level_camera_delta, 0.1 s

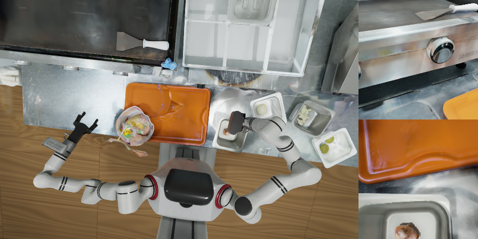R 223 1032 -205, -19 97 -13, 19 17 97, 47. L -496 956 -183, 40 58 71, 87 0 -49, 63. Camera 1169, -6 98 -19, 100 6 0

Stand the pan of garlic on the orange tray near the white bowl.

R505502498499500498499 L500500500
